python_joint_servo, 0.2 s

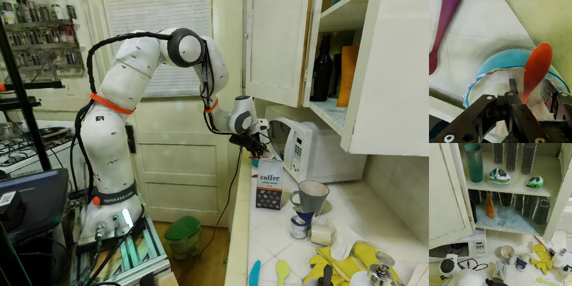R joints -3 33 9 -117 -17 170 7, 668 88 47, 34 5 -94, -21 98 -3, 34. Camera 6 -685 529, 44 82 -37, 88 -48 -4
arm.servo_j([-0.047, 0.574, 0.150, -2.043, -0.296, 2.972, 0.119])
arm.gripper.move(0.034)

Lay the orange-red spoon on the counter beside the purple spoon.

arm.servo_j([-0.013, 0.602, 0.115, -2.025, -0.308, 3.018, 0.147])
arm.gripper.move(0.033)
